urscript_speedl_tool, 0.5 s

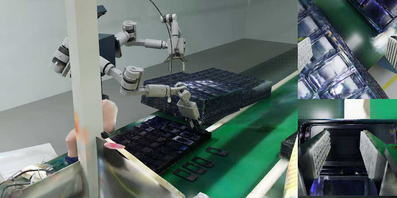R 258 789 1711, 33 85 40, 78 0 -63, 36. L 169 547 1999, 4 94 -34, -99 1 -10, 79. Camera 849, 0 34 94, 100 0 0

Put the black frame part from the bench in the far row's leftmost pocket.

speedl(in_tool([-0.006, -0.003, 0.008, 0.00, 0.00, 0.00]), a=5) # right
rq_move(103) # right
speedl(in_tool([0.000, 0.000, 0.000, 0.00, 0.00, 0.00]), a=5) # left
rq_move(0) # left
